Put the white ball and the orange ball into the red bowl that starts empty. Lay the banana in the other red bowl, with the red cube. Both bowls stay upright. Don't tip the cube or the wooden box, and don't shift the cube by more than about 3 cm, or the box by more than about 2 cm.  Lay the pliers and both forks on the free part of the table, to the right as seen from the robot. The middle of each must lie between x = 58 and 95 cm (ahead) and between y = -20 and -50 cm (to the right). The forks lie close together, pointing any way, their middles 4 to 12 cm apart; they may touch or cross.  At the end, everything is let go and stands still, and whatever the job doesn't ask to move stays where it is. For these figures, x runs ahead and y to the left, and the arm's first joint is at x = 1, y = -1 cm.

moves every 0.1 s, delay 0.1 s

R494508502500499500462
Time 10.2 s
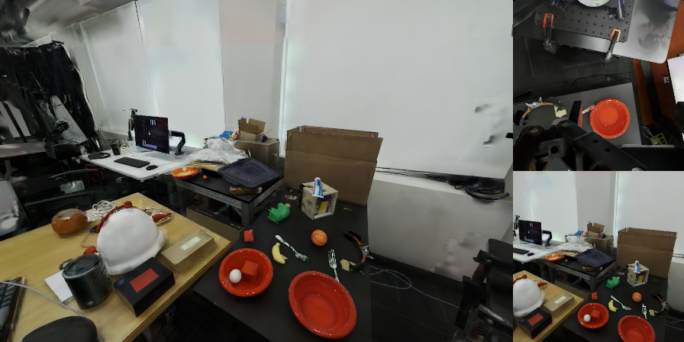C521 R595487319514597480436493423088e675426256

R487515504500498501462
R478526507501497501464
R471534509501495502475
R467538510501494503486
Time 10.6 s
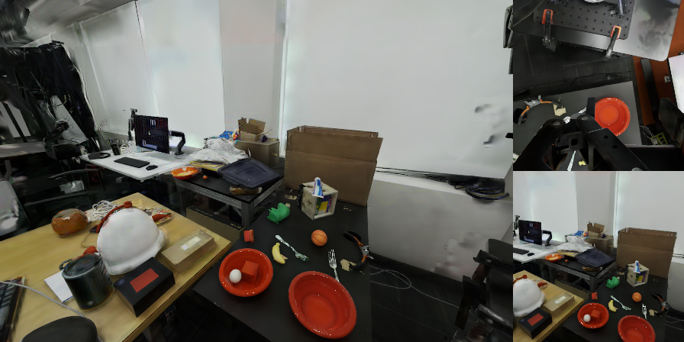C521 R590494321514597481438494422051e673425258

R466539510501494503500
R465539510501493503500
R465538509501493504500
R465538509501493504500
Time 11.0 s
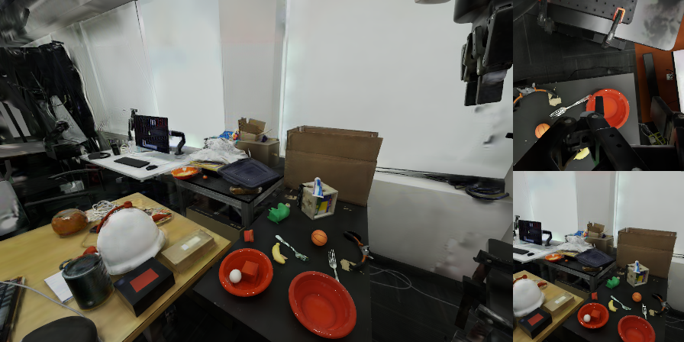C521 R582504324513598483442494419050e667423263

R465538509501492504500
R465537508501492504500
R465537509501492504500
R465538509502492504500
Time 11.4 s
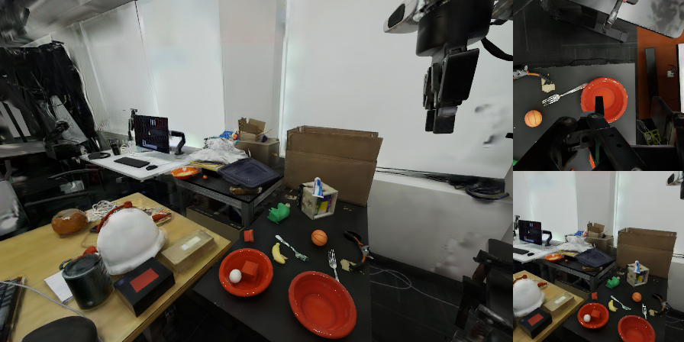C521 R573515327512598486448494415050e660421269

R465538509502492504500
R466538510502491504500
R466538510502491503500
R467538511502490503500
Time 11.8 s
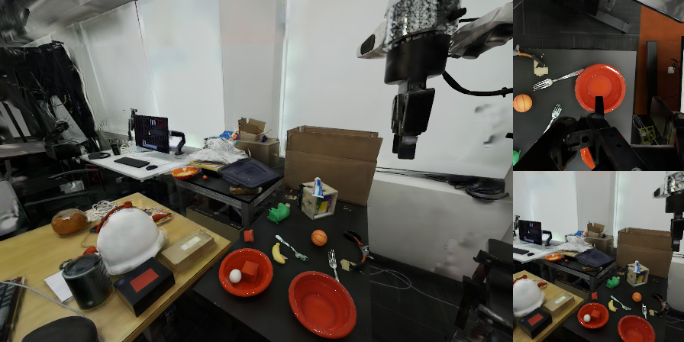C521 R562527330510599489456494411050e651420276

R466537512503490503500
R465536514503490503500
R464535515504490503500
R463535515504490502500
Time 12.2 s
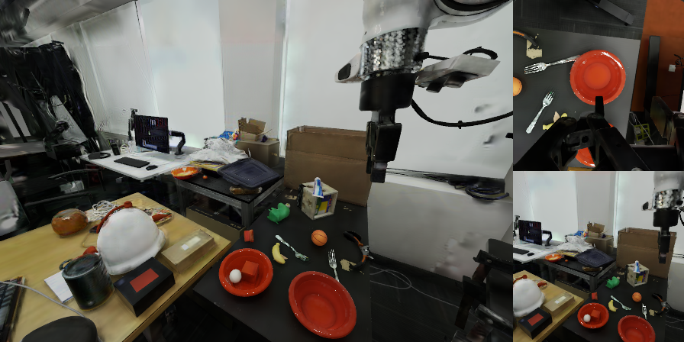C521 R555537332508599491462495408050e643421281

R463536515504489502500
R462536515504489502500
R462537515503489502500
R462537515503490503500
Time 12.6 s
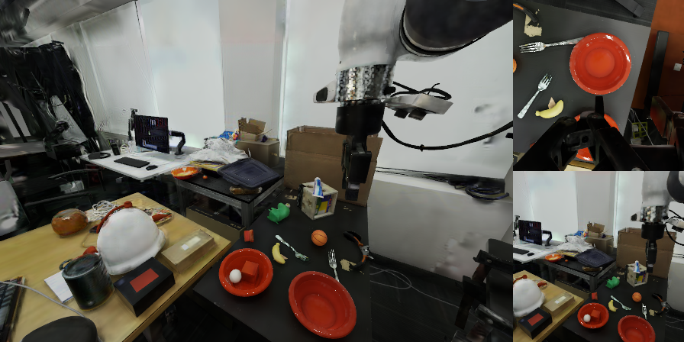C521 R546548335507600495471497404050e634423288

R462537516504490503500
R461537516504489502500
R461537515504489502500
R460537514504489502500
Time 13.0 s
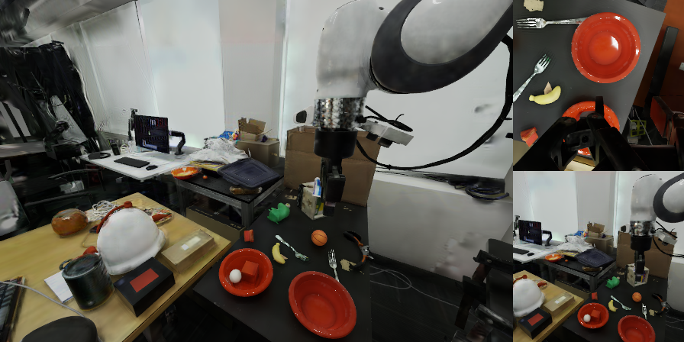C521 R537559338505600499479500402050e623428295

R460537515503490502500
R461537515503490502500
R461538516504490503500
R461538516504490503500
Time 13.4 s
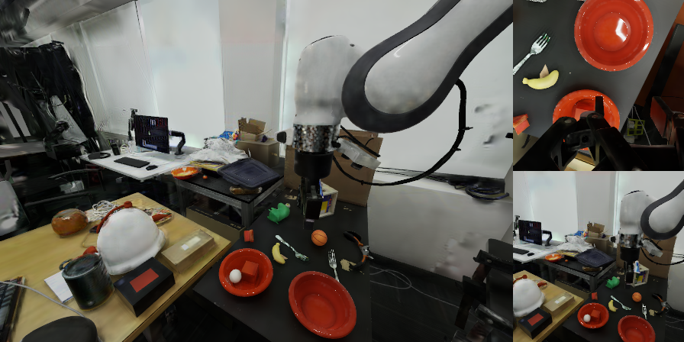C521 R528570341504600502488502401050e614434301

R461538516504490502500
R461538517504490502500
R460538518504490502500
R460539518505490502500
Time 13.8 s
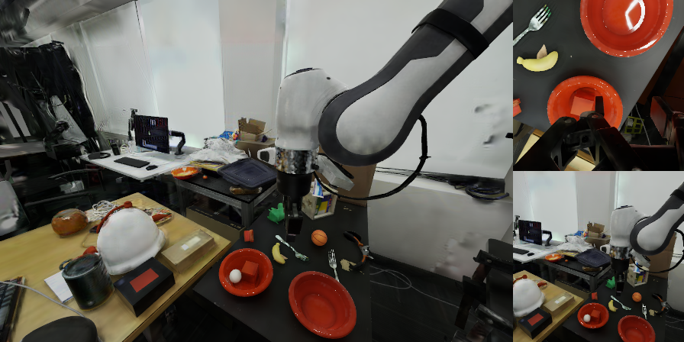C521 R519580343502600504496504400050e604443306

R460539518505490502500
R460539518505491502500
R460539518504491502500
R460539518504491501500
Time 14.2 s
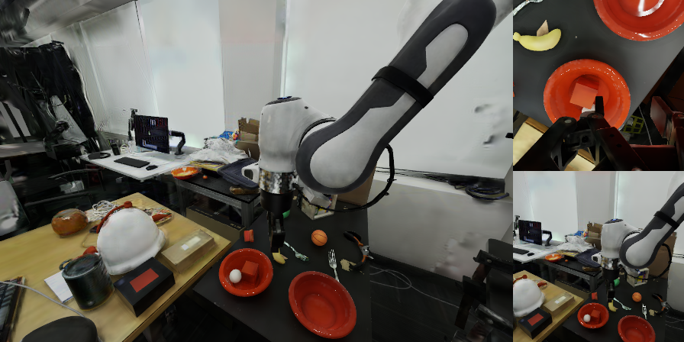C521 R510591346501600507504507400050e596453309

R460539519505491501500
R460539519505491501500
R459539518505492502500
R461537518505492502500
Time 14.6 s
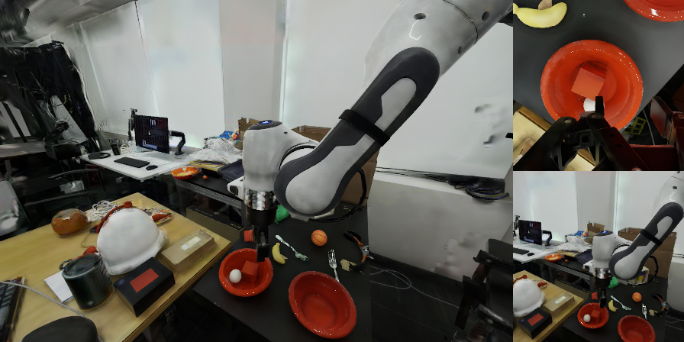C521 R501602349500600509511509401050e589465312

R464533517504493502500
R469528516504494501500
R476519514503495501500
R480515513503496500500
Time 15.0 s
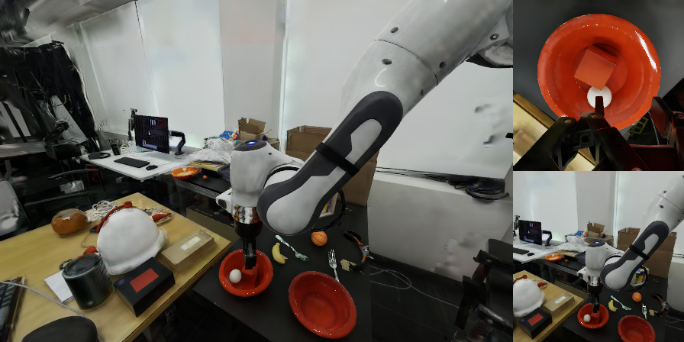C521 R494611351498599511515511402050e584475313

R483512511503496500500
R485510510503497499500
R488509509503497499500
R490509508503497499500
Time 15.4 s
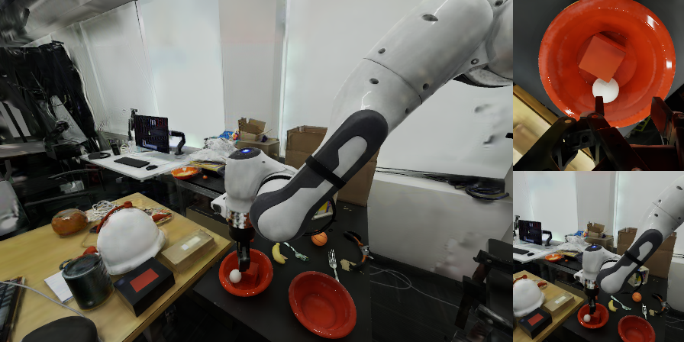C521 R490615353496599512516512402050e582481313

R491508508503497498500
R491508508503497498500
R491507508503497498500
R493505507502498498500
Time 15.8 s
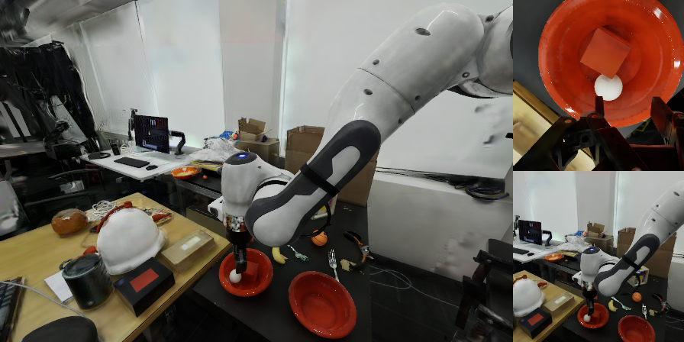C521 R488617353496599513517513402050e581485313

R496503507502498498500
R497501506502498498500
R498499506502498498500
R499499505502498498500
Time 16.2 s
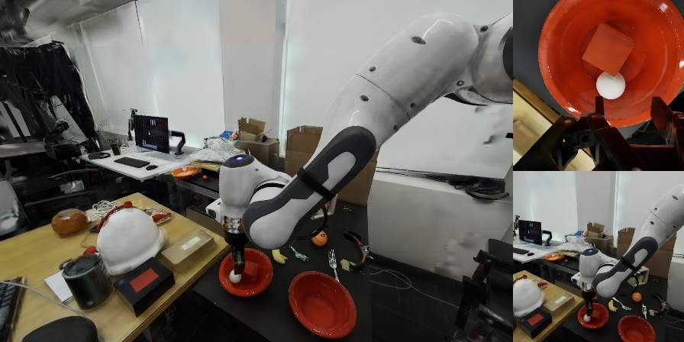C521 R487618354496599513518513402050e581487313

R499499505502498498500
R499499504
R500500502
hold
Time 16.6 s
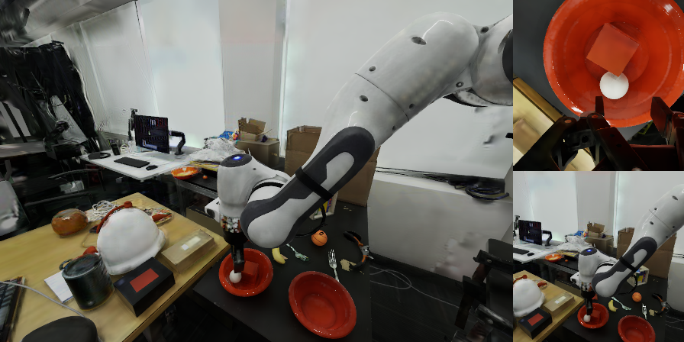C521 R486618355497599514519514403050e581487313

hold
hold
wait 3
R497507504496500500500
R495514509492500499500
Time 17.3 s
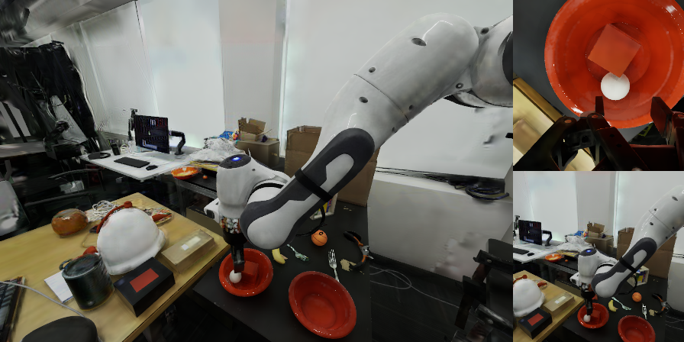C521 R487618355498599515520515403050e580490313

R494526511488501499500
R492535510484501499500
R492531508486502501500
R490531505490502502500
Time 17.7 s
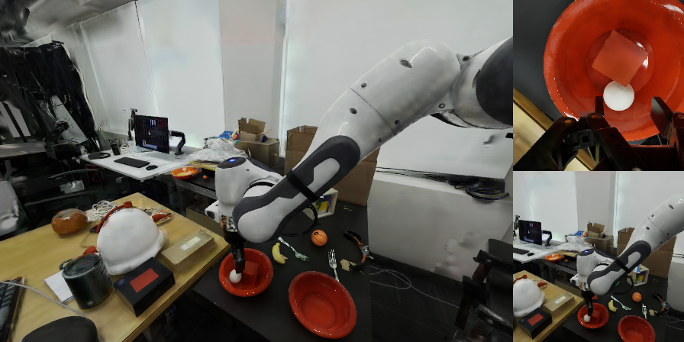C521 R487625359503600506521505402050e581498316

R489527501493502503500
R489524498495502503500
R490518497496501503500
R492515497496501503500
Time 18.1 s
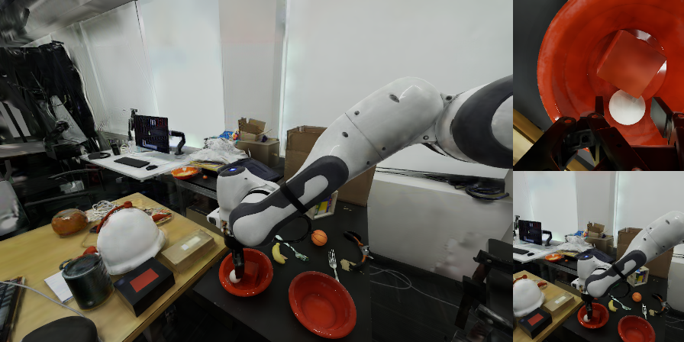C521 R487632360502600503521502402050e582509317

R493512497496501502500
R493510496496502502500
R493508496497502502500
R495508495497501502500
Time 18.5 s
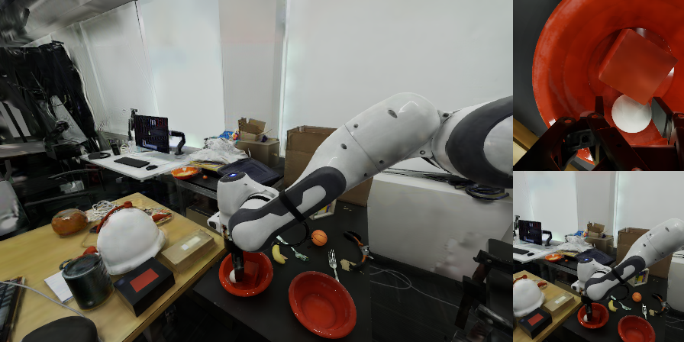C521 R486635360502600502521502402050e582514316

R497508494497501502500
R498507494497501502500
R498504495497501502500
R496502495497501503500
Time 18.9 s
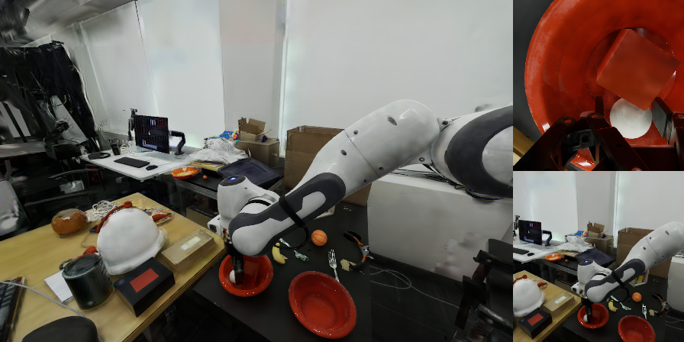C521 R487638360503600502521502402050e582516316

R495500496497502503500
R495500496497502503500
R495500496497502503500
R495500496497502503500
R496500497498501503500
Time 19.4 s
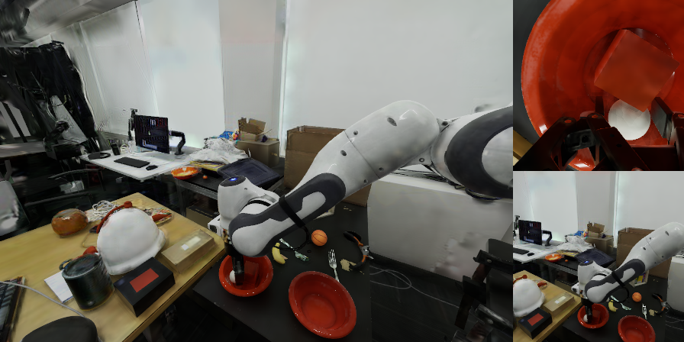C521 R487638359502600501520500402050e582517316

R496500499
R498500500
hold
hold
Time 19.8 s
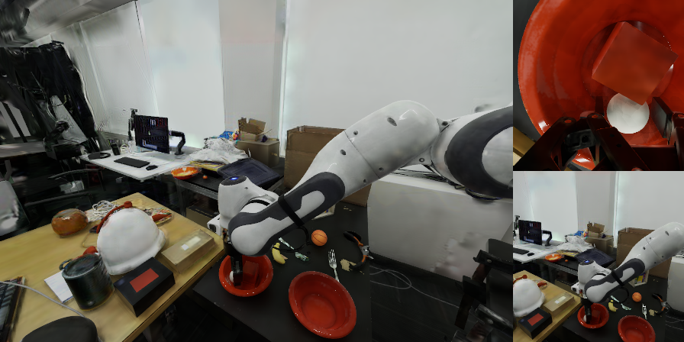C521 R485637359500600500519500402050e582517316

R502501500
R502501499
hold
hold
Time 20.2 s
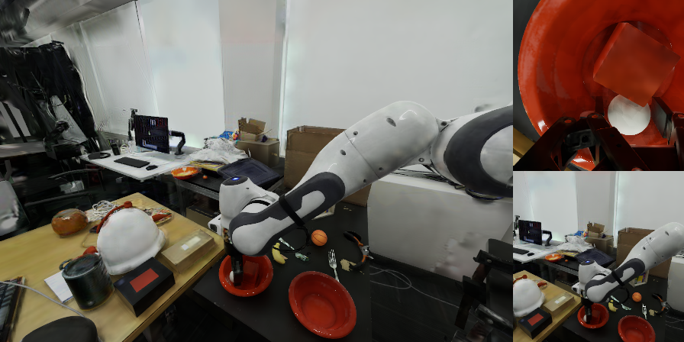C521 R485638359500600500519500402050e582516316

hold
hold
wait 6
R501499500500500499460
R501499500500500499460
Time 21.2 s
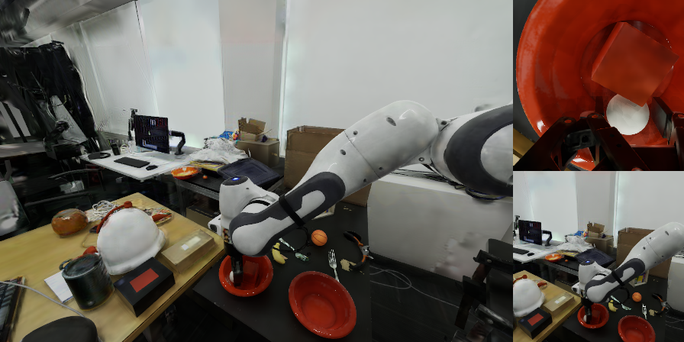C521 R485638358499600500520500402047e582516316

R501500500500500499460
R501500500500500499462
R501500500500500499462
R501500500500500499462
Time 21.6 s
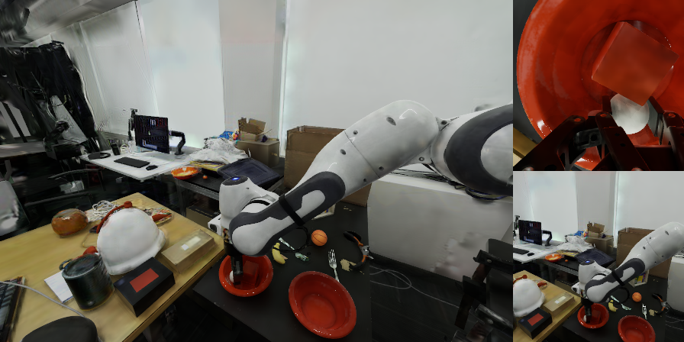C521 R485638358499600500520500402037e582516316

R499491500
R497481499
R497464496
R499451493
R513450487
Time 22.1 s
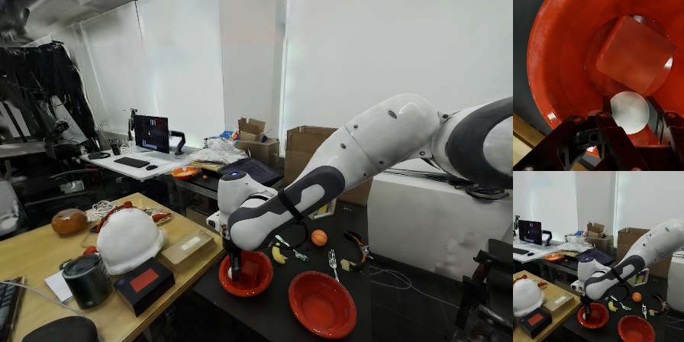C521 R483631359499600500520501402037e582510317

R527454482
R541468479
R550479479
R555488479
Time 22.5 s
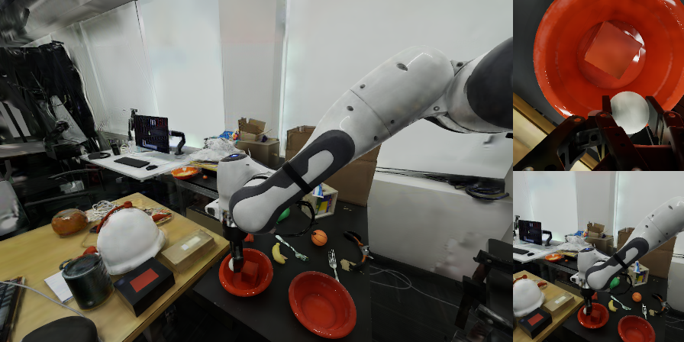C521 R489620354500600499521499402037e583493318

R556493480
R555494481
R553493482
R551492482502502501490
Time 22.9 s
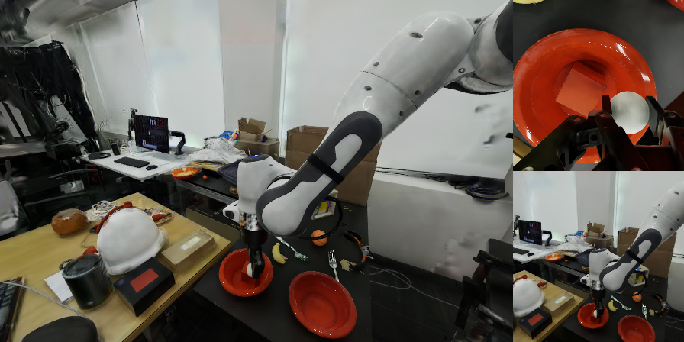C521 R504620349501600498521497402037e587479319

R549491483502502501490
R547491484502502502490
R546491484502502502490
R545492485503502502490
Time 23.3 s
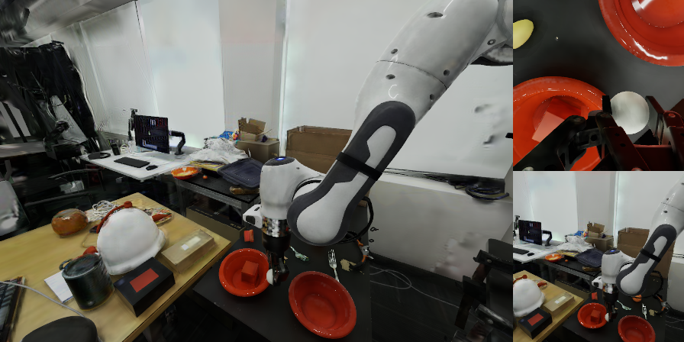C521 R518620343502600497521497402037e590469319

R544492485503502502490
R541496486502501502490
R539499486502501503490
R533508488502501503490
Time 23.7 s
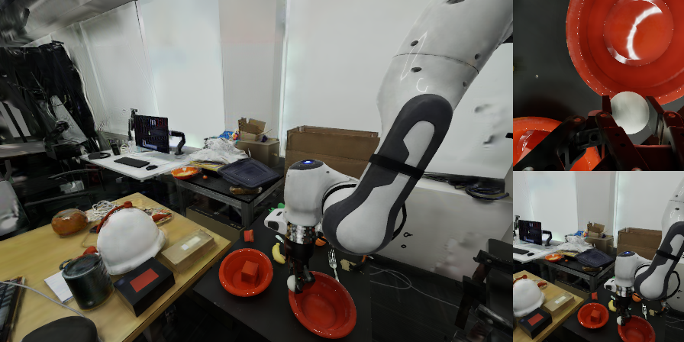C521 R532620338503600498521497402037e593463318

R528516491502502503490
R516514495502502503490
R505518498502502503490
R497521500502501503490
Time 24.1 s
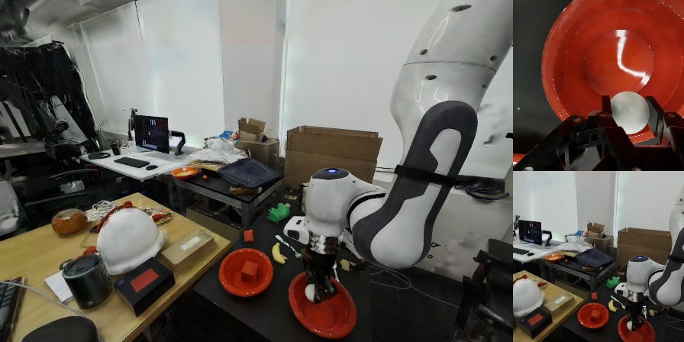C521 R542624335503600498520497402037e594462318

R492525502502501503490
R491524502503501503490
R488523504503501503490
R485521505503501503490
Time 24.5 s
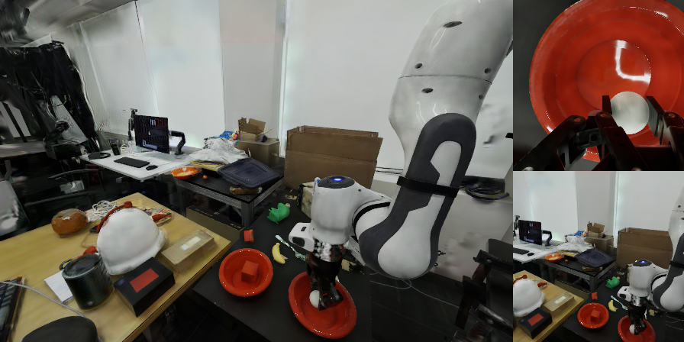C521 R544629334503600497520497402037e593465319

R483519506503501503490
R483518507503501503490
R484516507502501503490
R485515506502501503490
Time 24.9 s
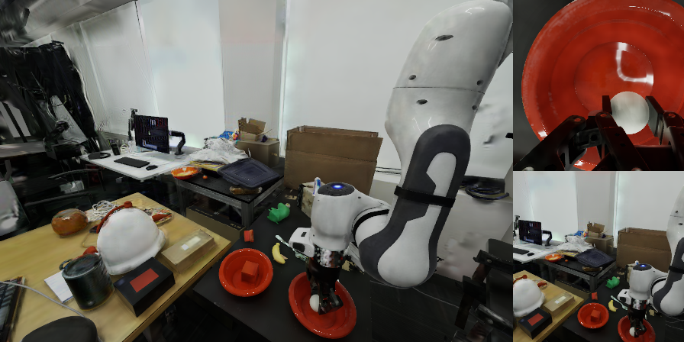C521 R544632334503600498520497402037e591468319

R487515505502501503490
R488514505503501503490
R487512505503501503490
R486510505503501503490
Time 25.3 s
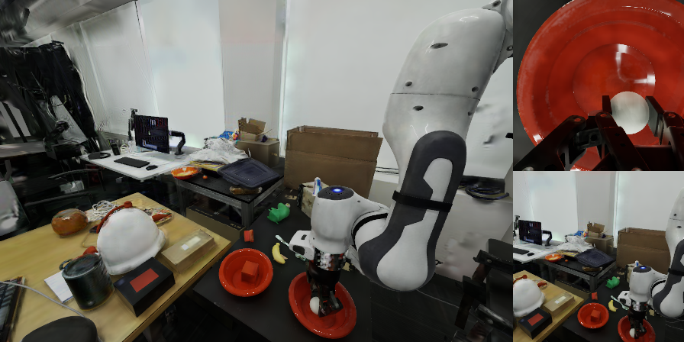C521 R545634334503600498520497402037e590469319

R485508505502501503490
R485508506502500503490
R485507506502501503490
R488507505502501503490
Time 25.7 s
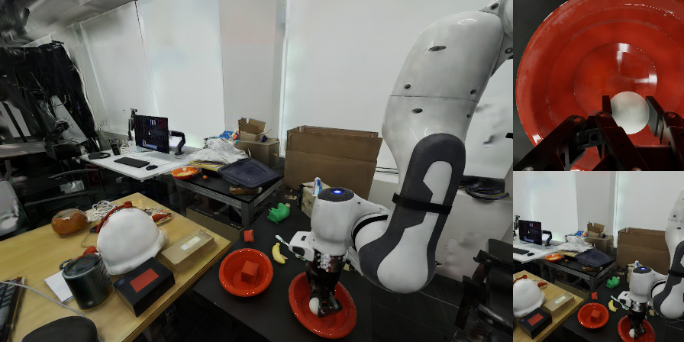C521 R543635334502600498520498402037e590471319

R492506503
R496504501
R498502500
hold
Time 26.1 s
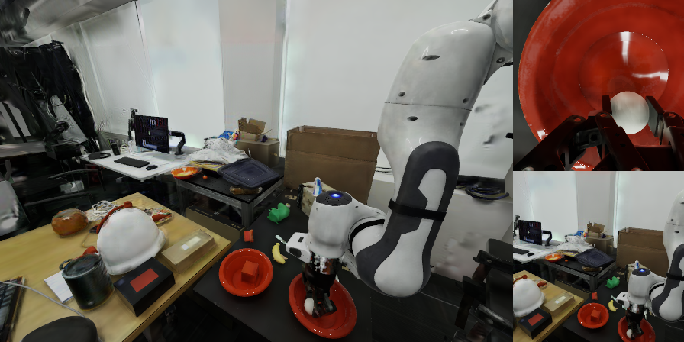C521 R541637335500600500519500402037e589473319

R501498501
R501497501
R502498500
R501498500
R501498499
R501498499
R501498499
R501498499
R501498499
R501498499
R501498499
R501498499
R501498499
R502498499
R502498499
R502499499500499499514
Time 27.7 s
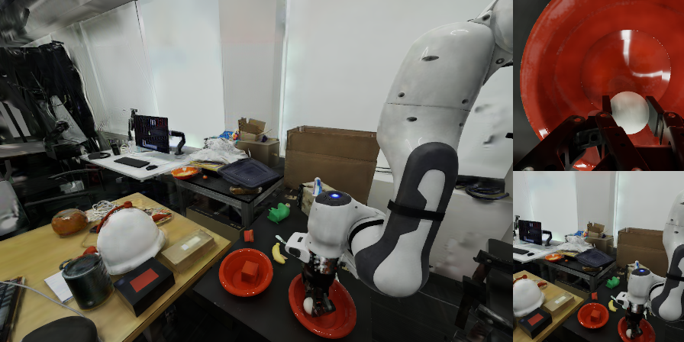C521 R541636335500600500519500402037e589473319

R501499499500500499509
R501500500500500500509
hold
hold
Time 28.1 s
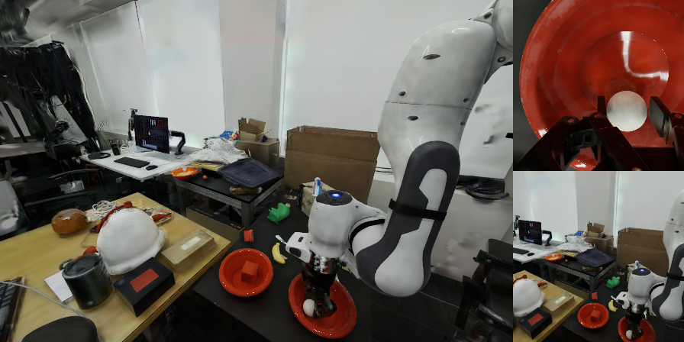C521 R541636335500600500519500402046e589472319

hold
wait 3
R499490501
R499480501
R496469509500503500500
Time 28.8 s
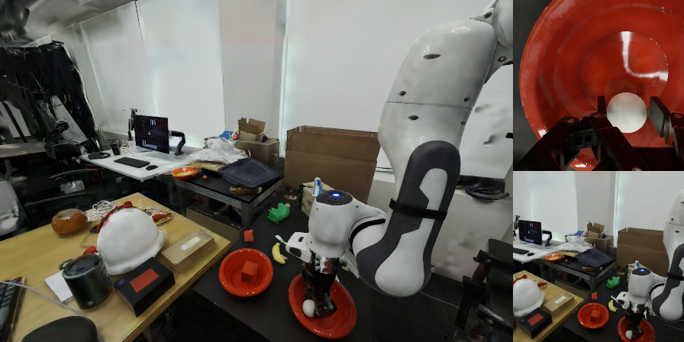C521 R541635335499600500519500402046e590471318

R495461516499506499500
R494465523499514498506
R493472526498521498506
R493482526498526499500
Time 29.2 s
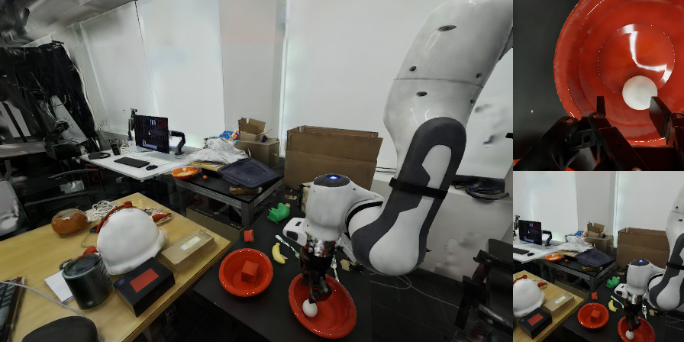C521 R538625342499600502510502401052e592465318

R490491523497527499500
R488497522497528499500
R487500523497528499500
R487501523498529499500
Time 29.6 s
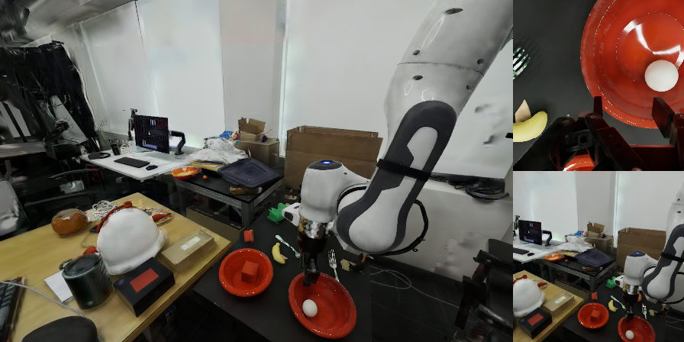C521 R536621349499600501484501401052e594463319

R487503524498529499500
R487505524498529499500
R487507523498528499500
R486508523498528499500
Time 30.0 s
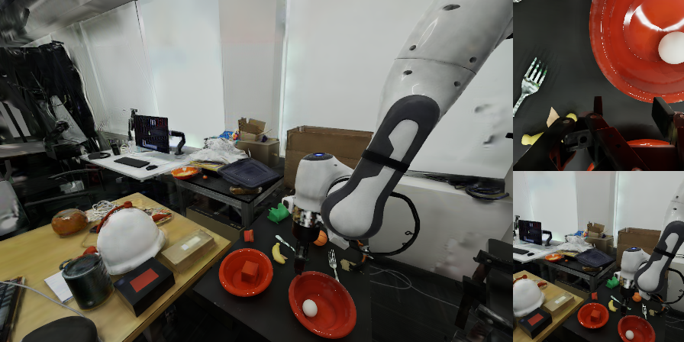C521 R534619356499600501457501410052e594463319

R486509522498528499500
R485509522498528499500
R485509521499528499500
R485509521499528499500
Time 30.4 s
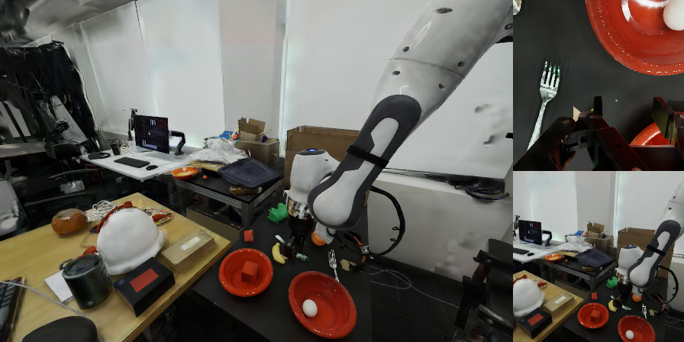C521 R532618363499600501435500424052e593465320

R485509521498528499500
R484509521498528499500
R484509523498528499500
R484509524498528499500
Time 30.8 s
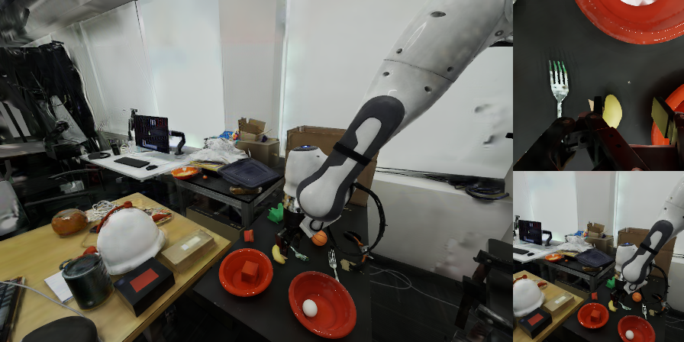C521 R529617370499600501416500445052e592468319

R484510524498528499500
R483510524498527499500
R484510523498525499500
R485511518498520499500
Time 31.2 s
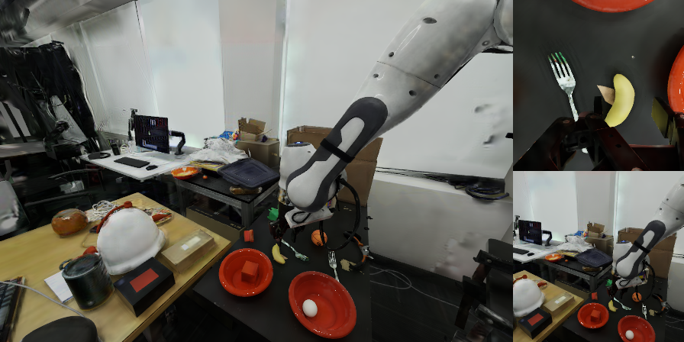C521 R526617377499600501405500469052e590471319

R486511515498516499500
R487511512498513499500
R489511510498511499500
R490511509498510499500
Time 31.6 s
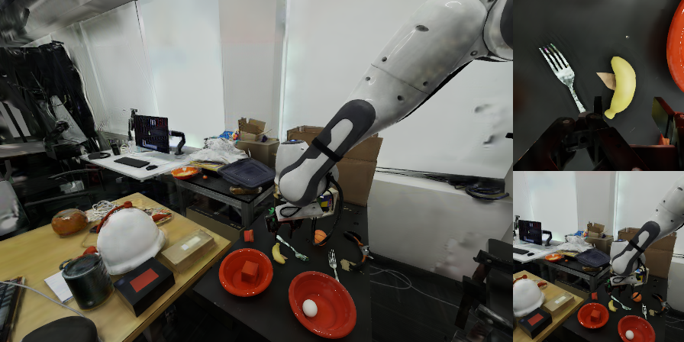C521 R524616382499600502402500483052e589474320

R490511508498509499500
R490510507498509499500
R490510507498508500500
R492511504498506500500
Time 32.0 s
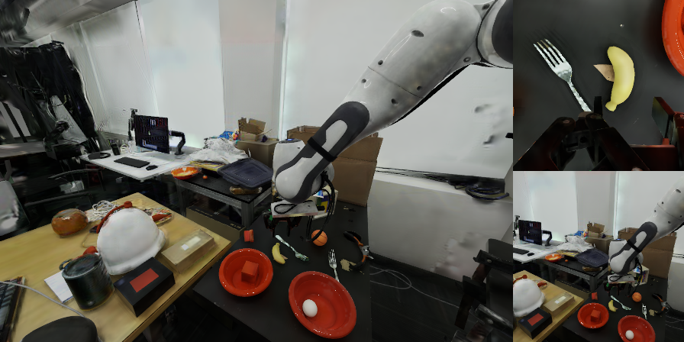C521 R523616385499600502400500490052e588476320

R494511501498504499500
R495511499497503499500
R495511497497502499500
R495510497497502499500
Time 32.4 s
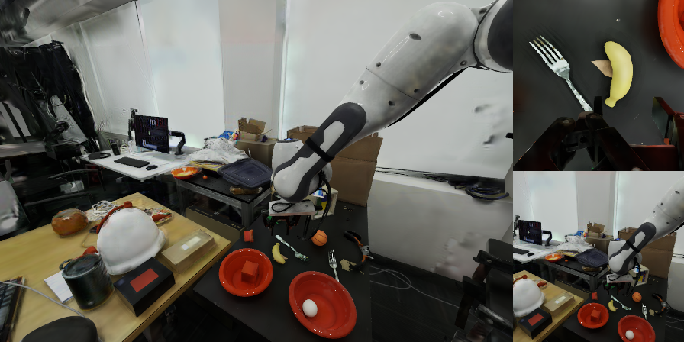C521 R522616386499600502400500493052e588477320

R495510497
R496510498
R497507500
R498504500
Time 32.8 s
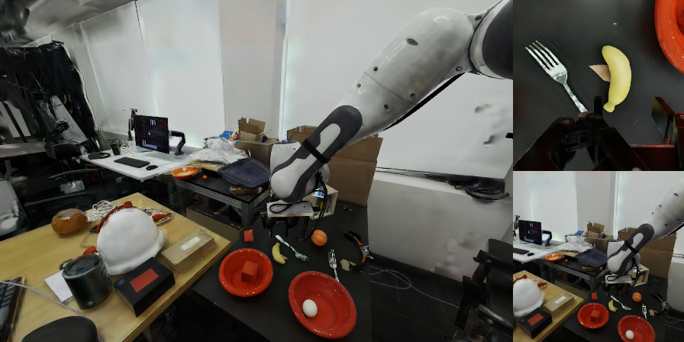C521 R521619385500600500400500494052e587479320

hold
hold
R501498500
R502498500
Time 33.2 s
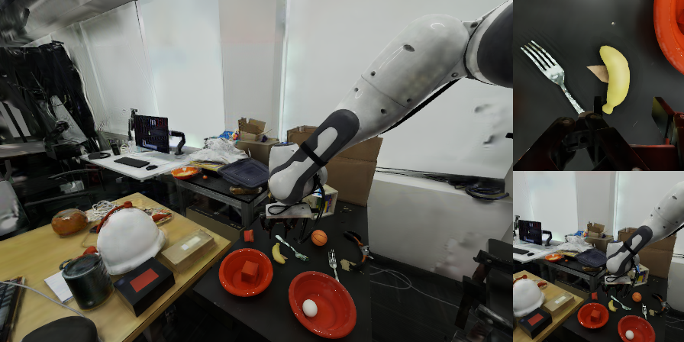C521 R521619386500600500400500494052e587481320

R502498499
R502498499
R501499498
R501499498
R501499498
R501499498
R501499498
R501499498
R501499498
R501499498
R501498499
R501498499
R501498499
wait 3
